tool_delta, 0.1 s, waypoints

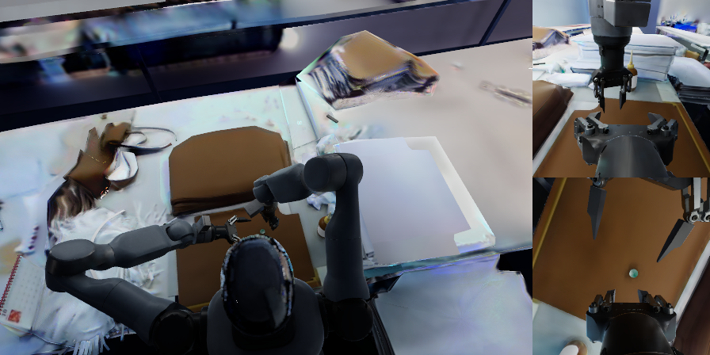R -17 1203 575, 2 100 2, -57 0 82, 45. L -82 1147 526, 85 46 24, 27 -1 -96, 93. Camera 1284, -2 83 56, 100 3 0

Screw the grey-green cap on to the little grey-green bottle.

R530519518499501477499 L488498461501501501501
